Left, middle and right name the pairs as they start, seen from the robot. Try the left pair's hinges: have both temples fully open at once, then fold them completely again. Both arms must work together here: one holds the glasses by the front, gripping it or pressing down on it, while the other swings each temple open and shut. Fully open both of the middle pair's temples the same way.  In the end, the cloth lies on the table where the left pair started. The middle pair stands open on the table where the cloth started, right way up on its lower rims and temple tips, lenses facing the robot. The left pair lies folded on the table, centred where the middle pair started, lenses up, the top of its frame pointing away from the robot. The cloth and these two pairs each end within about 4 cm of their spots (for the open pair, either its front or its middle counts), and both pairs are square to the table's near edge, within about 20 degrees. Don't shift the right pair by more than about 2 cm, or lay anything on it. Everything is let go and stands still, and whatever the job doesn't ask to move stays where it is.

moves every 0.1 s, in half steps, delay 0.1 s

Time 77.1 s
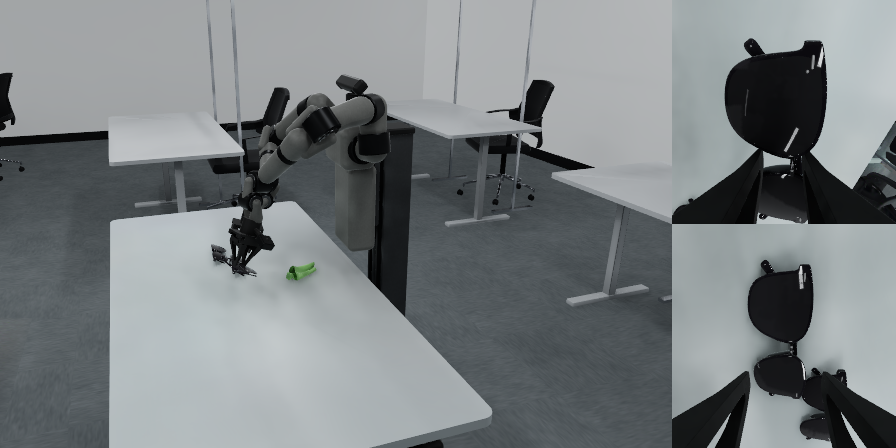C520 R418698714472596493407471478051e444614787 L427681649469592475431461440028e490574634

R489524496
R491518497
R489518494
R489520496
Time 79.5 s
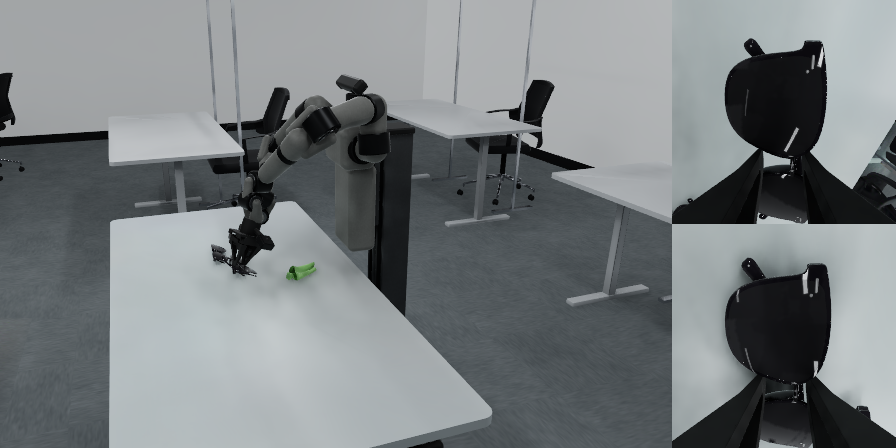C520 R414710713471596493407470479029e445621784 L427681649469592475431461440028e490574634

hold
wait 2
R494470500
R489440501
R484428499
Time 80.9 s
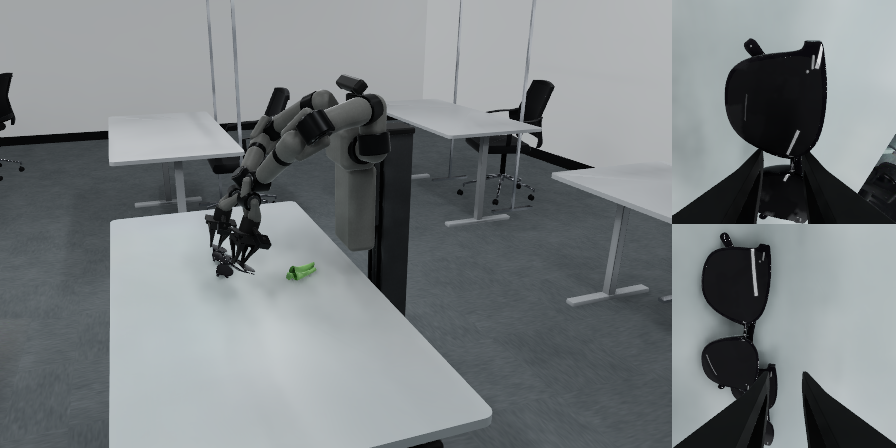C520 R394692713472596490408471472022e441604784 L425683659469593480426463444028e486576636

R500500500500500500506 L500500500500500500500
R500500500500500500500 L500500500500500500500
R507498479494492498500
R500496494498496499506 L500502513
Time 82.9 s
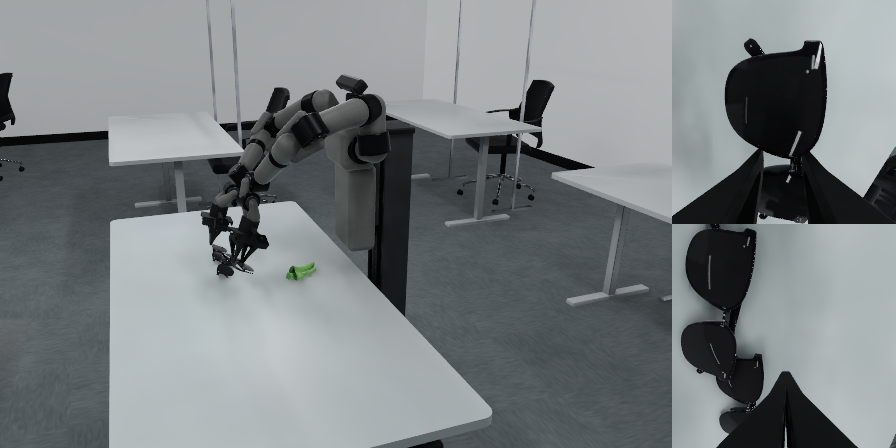C520 R392691716473595488409470470000e442602786 L424685664469593481424463446028e482578638

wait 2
R523502495500512500540 L504500489
R545506492502522501540 L508500475
R539508486498514499540 L507500479
R541512480497512497521 L510498478
R536506487500518500509 L505496485
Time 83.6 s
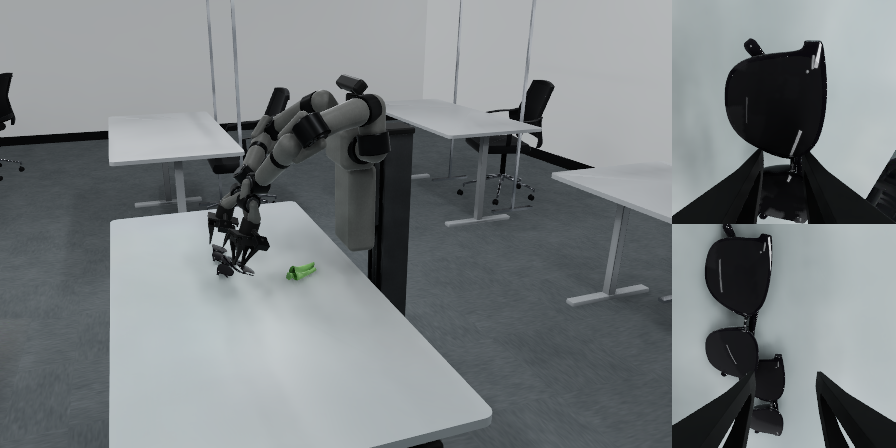C520 R397692716471596493407470480047e442605785 L425685661469593480424463447028e483578637

R543508485500516500500 L506496481
R533510484499506497500 L504498487
R522506491498506499500 L503498491
R519502494500510500500 L503498492
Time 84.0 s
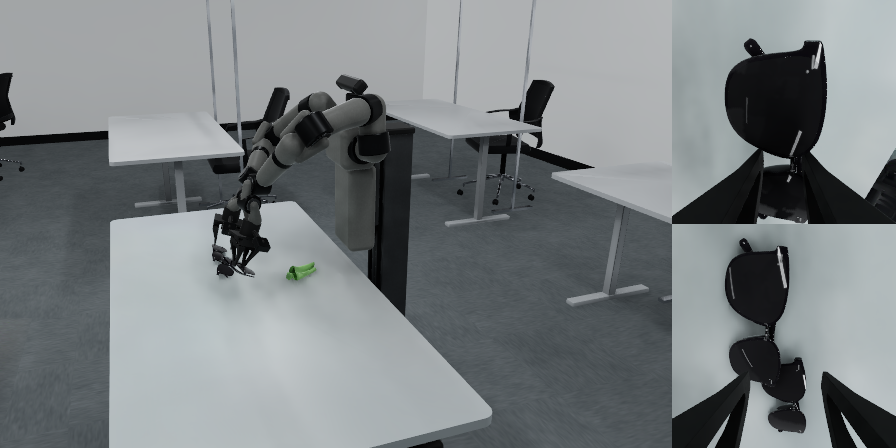C520 R402693715471596496405470488051e442611784 L426685658469593480424463447028e485577636

R525506489498508499500 L506498489
R525506487498506499500 L503496491
R522504491498506499500 L503498492
R522504491498506499500 L503498492
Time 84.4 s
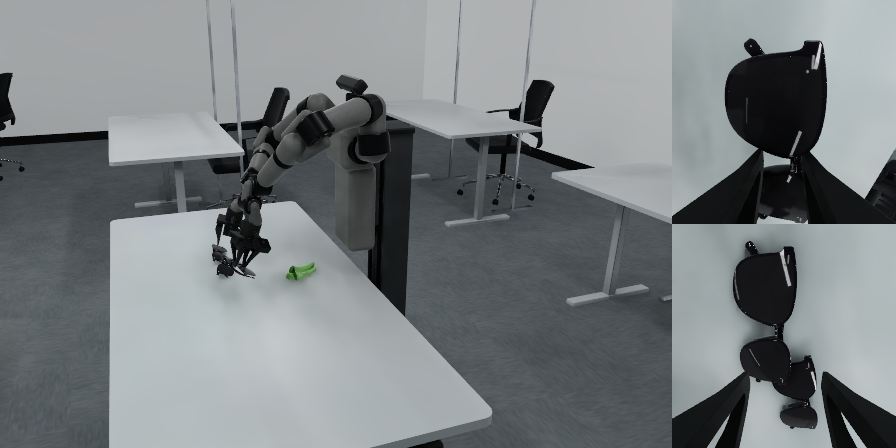C520 R405693714470595498405470493051e442615783 L426685656469593480424463447028e486576636

R522504491500508500500e499514489 L505498491
R515504492e497506490 L502496494e503486505
R504500493 Le500488506
R496498501 L499496502
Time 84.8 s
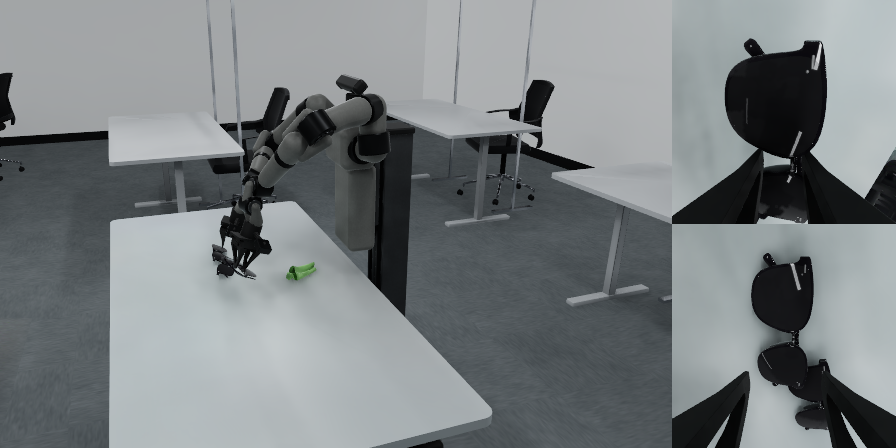C520 R409694713471596499404471497051e442617782 L427685654469593480424463447028e487576636

R497498503 L497498503
R497498501 L496498505
R497498501
hold
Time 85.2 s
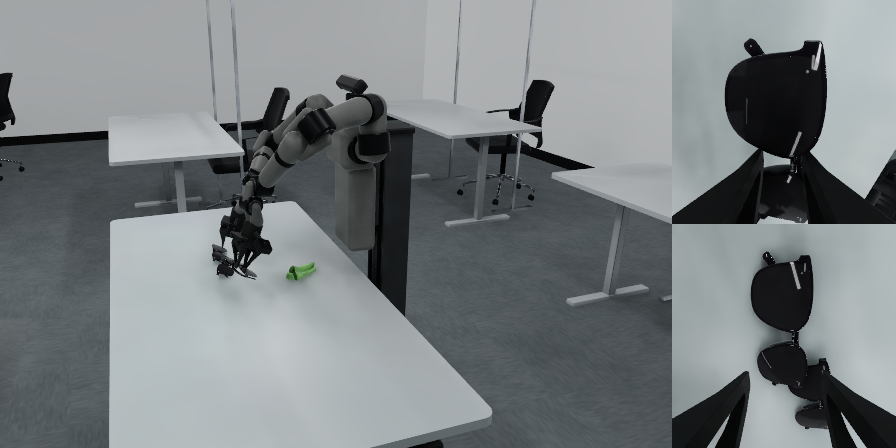C520 R409694713471596499404471497051e442617782 L427685655469593481424463447028e487575636

hold
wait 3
R492518497
R487536494
R489544490
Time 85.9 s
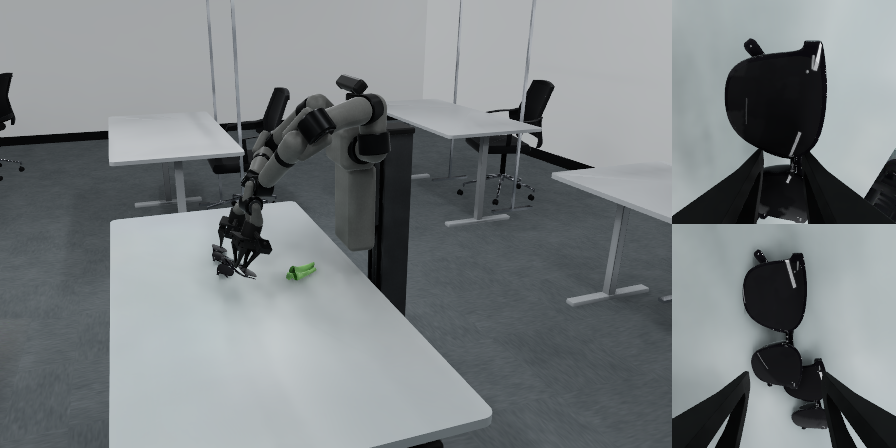C520 R405696713468595500405469498051e442618780 L427685655469593481424463446028e487575636

R499548489
R504532493e497500490
R503524497e496494492
R499520496
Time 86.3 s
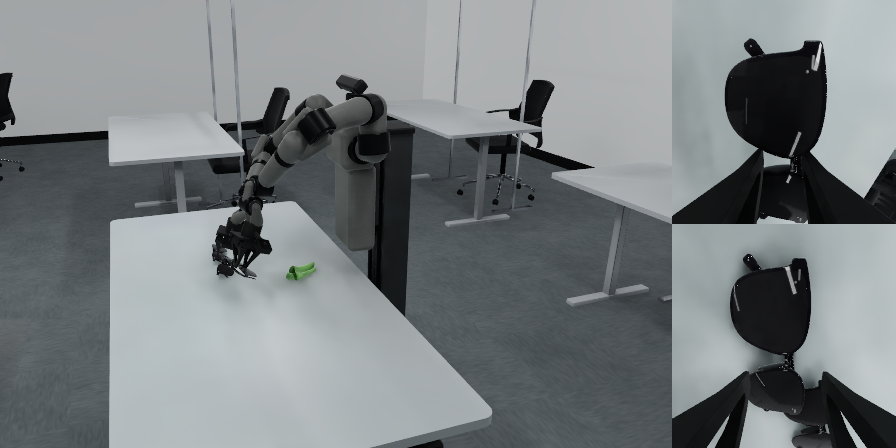C520 R405703712470595500405470498051e441621778 L427685655469593481424463446028e487575636

R494510494
R497510495
R499516496
R501514498
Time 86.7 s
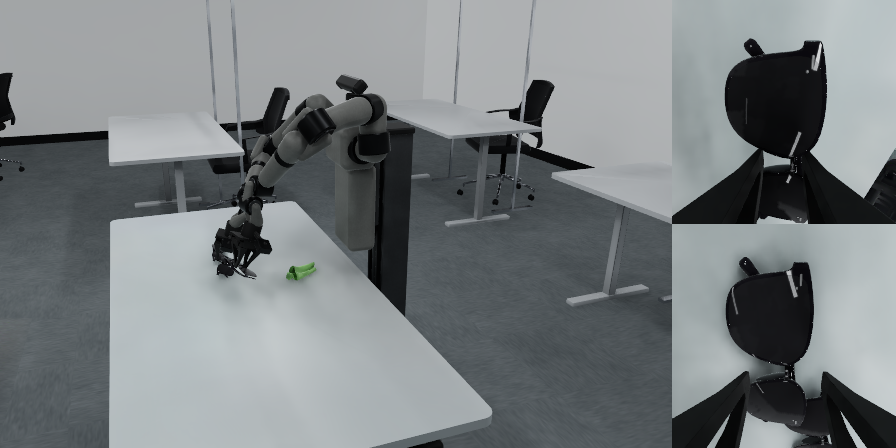C520 R404705712469595500405469498051e441621777 L427685655469593481424463446028e487575636

R505514497
R506516496
R505514497
R507514498499498496495
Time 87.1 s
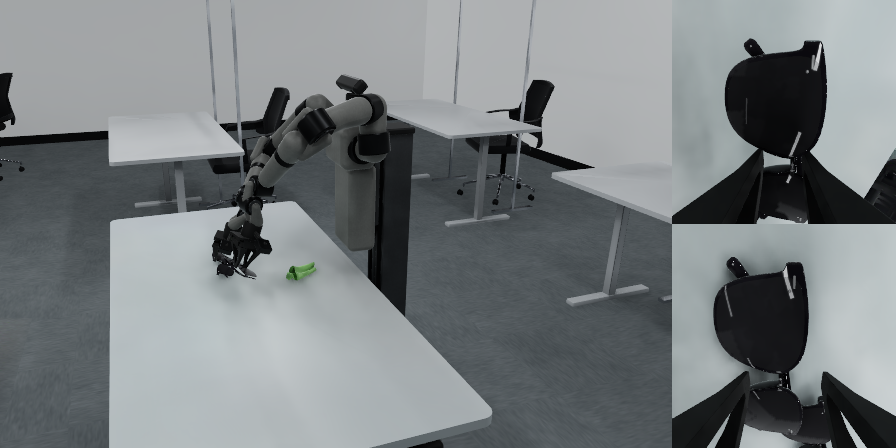C520 R402707712469595500405469498051e441621776 L427685655469593481424463446028e487575636

R506516496499498496495e497494495
R507514498499498496492
R504508495497498497492
R501502496498498499494
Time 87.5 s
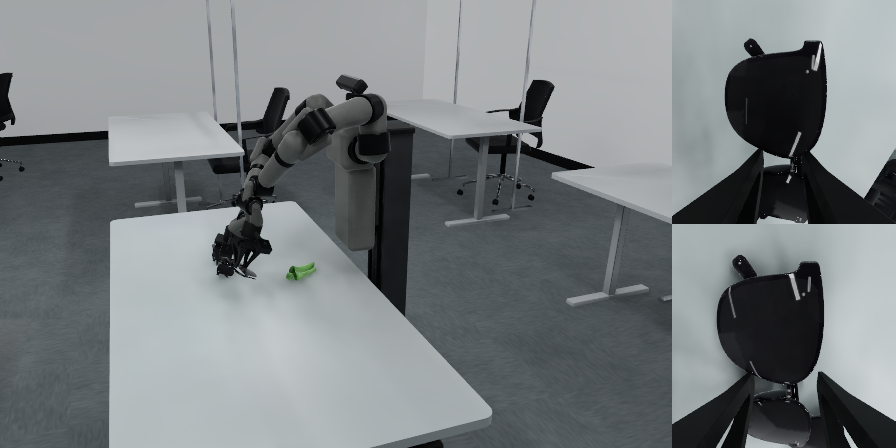C520 R403710712470595500405470497043e441621775 L427685655469593481424463446028e487575636

hold
R504500499501500498492
R504500499498500499495
R503500499498500499492
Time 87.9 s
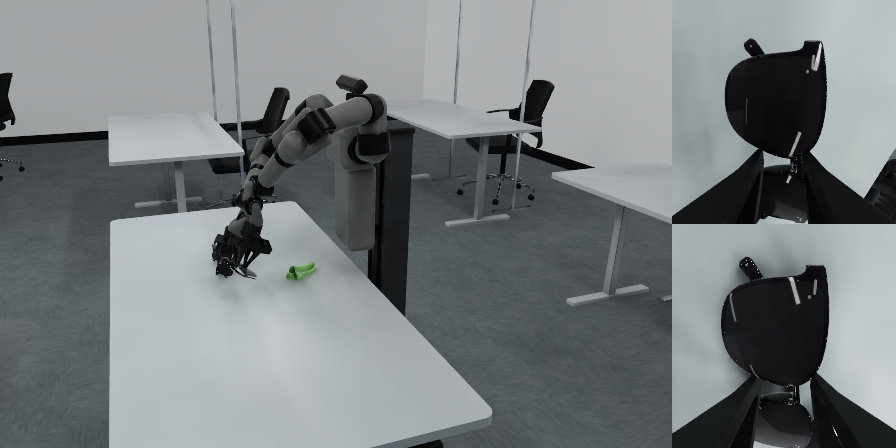C520 R403710712470595499405470497034e441621775 L427685655469593481424463446028e487575636

R503500499500500500492
R503500499501500498492
R504500501501500498492
R504500499499500497495
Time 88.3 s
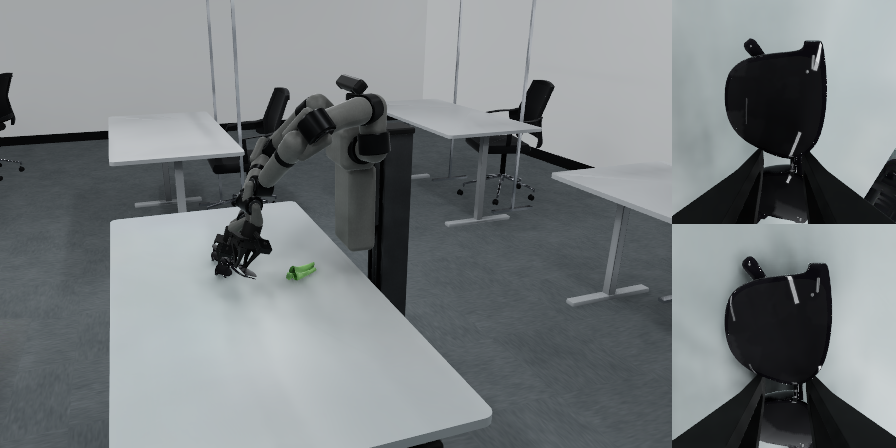C520 R403710711470595499405470497029e441621775 L427685655469593481424463446028e487575636

R502500501500500500495
R502500501500500500506
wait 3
R496470499
R492440499500498500500
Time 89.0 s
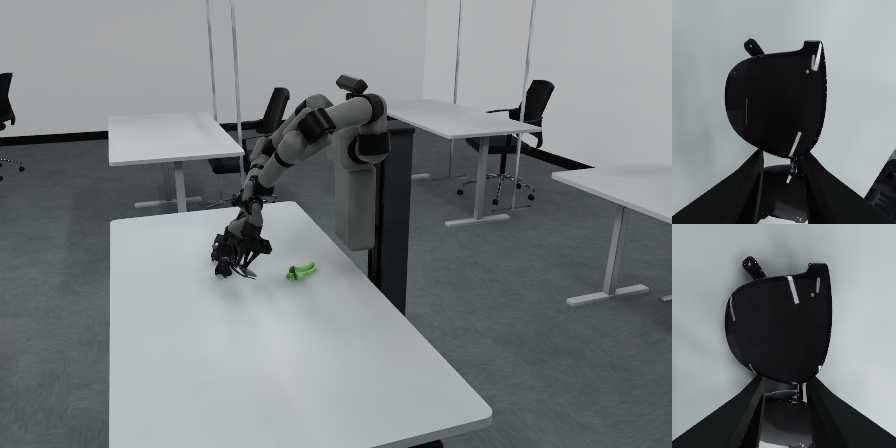C520 R403710711470596499405470497029e441620775 L427685655469593481424463446028e487575636

R480422502499496502500
R453432507501490503500
R442448510502486501500
R427450509501484504500
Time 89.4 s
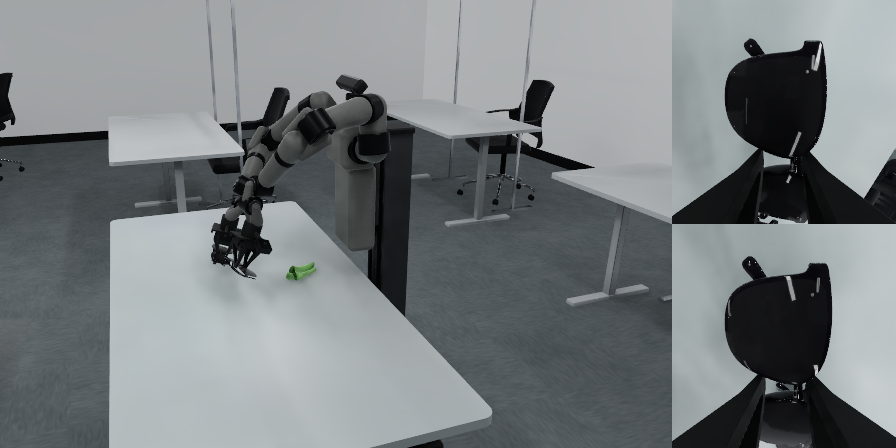C520 R400699710473596496404473492029e439611777 L427685655469593481424463446028e486575636

R429456529502486507500 L493504527501506498500
R440468547503486505500 L487510557501510498500
R445474562503488503500 L489518576501514496500
R460480543501494503500 L494512549499510496500
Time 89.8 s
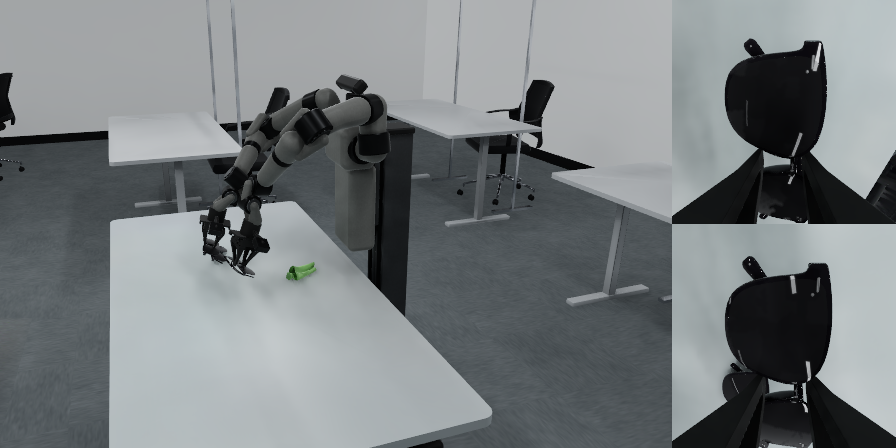C520 R390693714472596493406471480029e439601779 L425686662468593483422464450028e484576638

R465482547501494504500 L494514542499508496500
R468486557501490503500 L489514551498510495500
R461482578503492503500 L490518575499514496500
R467484559 L497512552501510496500
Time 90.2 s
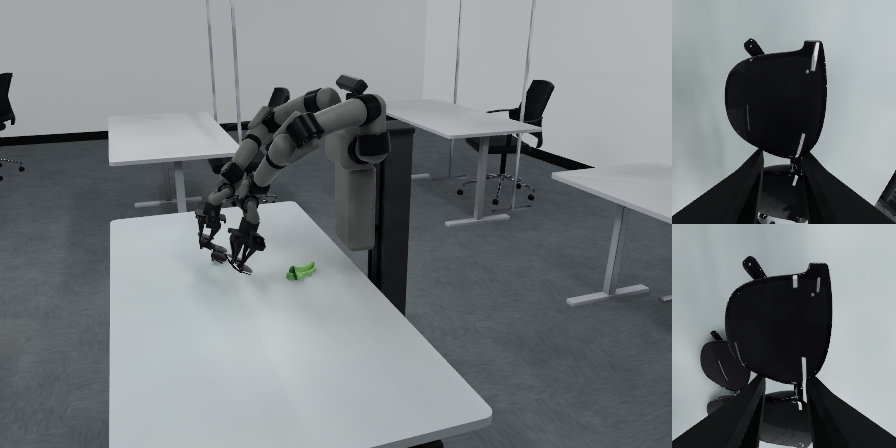C520 R385690723472596490408471474029e442596784 L423688672469594485418465455028e478579643

R471486554503496503500 L497512546499508496500
R471488555501488503500 L490514549498510495500
R462484576503490503500 L489518576502514494500
R469486561505498504500 L496512554501510496500
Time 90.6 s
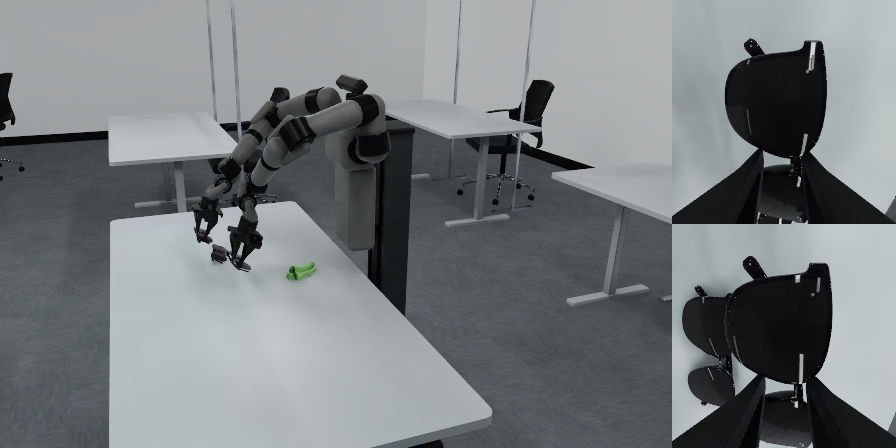C520 R380689732472595488410470469029e445592789 L421691683470595488414467461027e473583648

R473486554503496503500 L496512543499508497500e480508535
R471486554499488502500 L491514552497510497500e474512544
R461482578501490503500 L490518573499516496500
R469486561 L500512551501510496500
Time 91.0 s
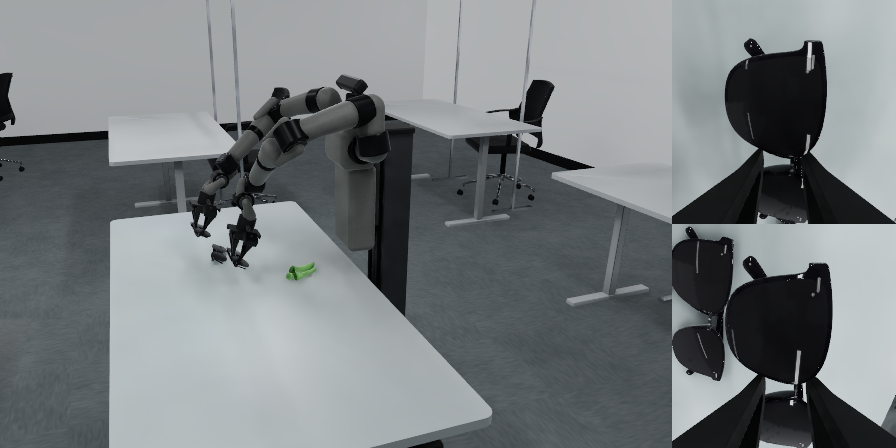C520 R376688742473595487412470463029e448590793 L418693694470595490411468467027e468586656

R474486552503496503500 L497512546499508496500
R473486554501490503500 L490514554499510496500
R462484574503490503500 L489516576499516496500
R475490561 L498512554501510496500e486506548
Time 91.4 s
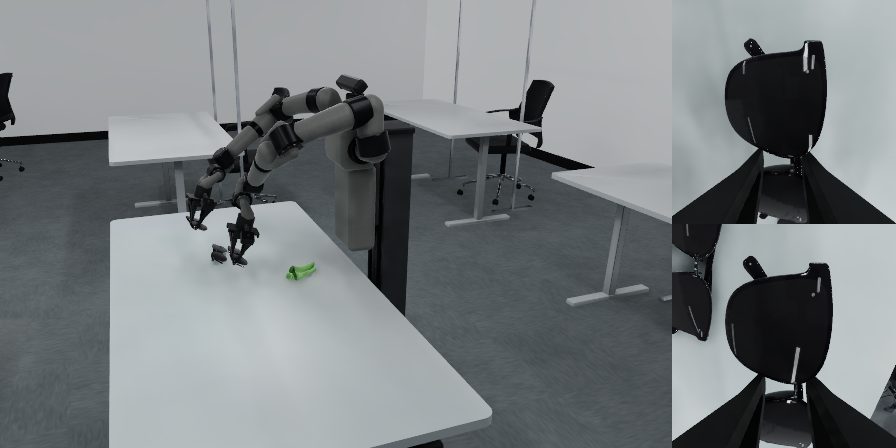C520 R370685752472595485415468458029e450588795 L416696704471596493408471473027e464590663

R493498527 L500530536499506496500e489514545
L497550528499508497500
L495552532501508498500
L511542531501506496500
